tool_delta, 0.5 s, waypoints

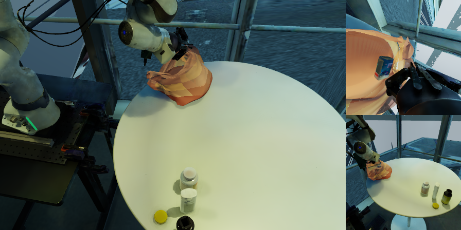R 69 708 952, 64 54 54, 15 -78 60, 8. Camera 862, 0 77 64, 100 0 0

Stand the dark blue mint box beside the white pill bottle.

R502515482486485479492
